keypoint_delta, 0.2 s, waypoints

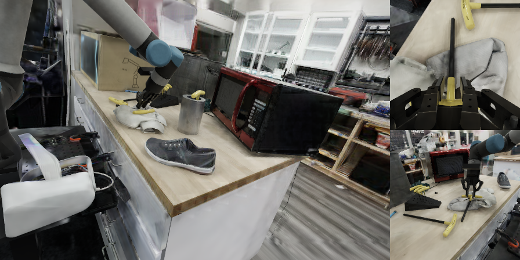R -202 264 860, -44 86 26, 50 0 86, 26. Camera 325, 7 37 93, 98 -19 0

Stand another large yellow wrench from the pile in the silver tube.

R494517501498499496503499503
